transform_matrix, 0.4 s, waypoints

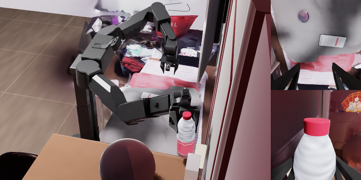R 652 -684 640, 24 -97 -2, -97 -24 0, 61. L 488 188 278, 0 0 -100, -100 0 0, 61. Base. Camera 669 -1575 1478, -17 78 -61, 98 22 0
right matrix: 0.006 -0.970 0.241 0.652 -0.024 -0.242 -0.970 -0.684 1.000 0.000 -0.024 0.640; gripper: 0.061
left matrix: 0.002 -1.000 0.000 0.488 -1.000 -0.002 0.002 0.188 -0.002 0.000 -1.000 0.278; gripper: 0.061
base: 0.000 0.000 0.000

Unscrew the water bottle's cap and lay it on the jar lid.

right matrix: 0.037 -0.763 0.645 0.626 0.051 -0.644 -0.764 -0.541 0.998 0.061 0.015 0.621; gripper: 0.020
left matrix: 0.001 -1.000 0.001 0.488 -1.000 -0.001 0.002 0.189 -0.002 -0.001 -1.000 0.278
base: 0.000 0.000 0.001
